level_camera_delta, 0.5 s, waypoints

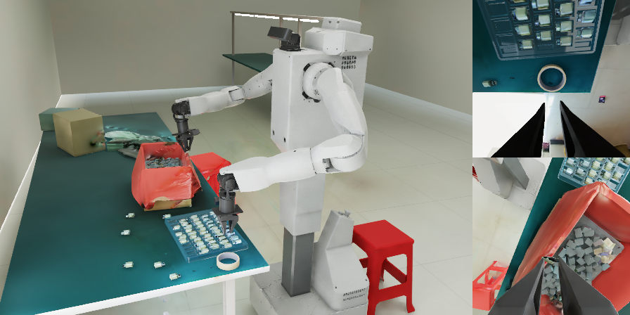R -252 701 2039, 15 98 -14, -70 1 -71, 23. L -34 812 1412, 0 100 -1, 94 0 35, 23. Camera 951, 0 34 94, 100 0 0

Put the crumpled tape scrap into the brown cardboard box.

R398537450498500502490 L500500500500500500501
